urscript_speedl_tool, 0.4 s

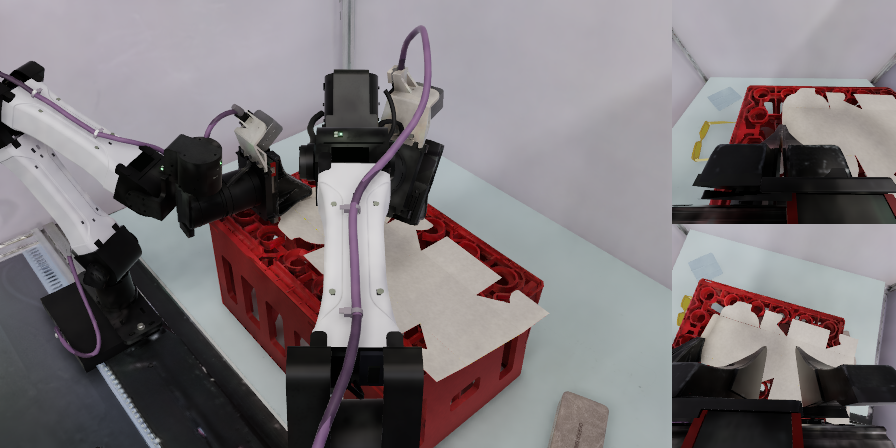R 92 497 627, 51 56 66, 81 -5 -58, 47. L -47 567 748, 79 7 60, 61 -5 -79, 0. Camera 817, 0 65 76, 100 -1 0

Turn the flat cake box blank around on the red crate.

speedl(in_tool([0.000, -0.053, -0.005, -0.03, 0.00, 0.00]), a=5) # right
rq_move(139) # right
speedl(in_tool([-0.012, 0.024, -0.030, 0.16, 0.03, 0.06]), a=5) # left
rq_move(255) # left
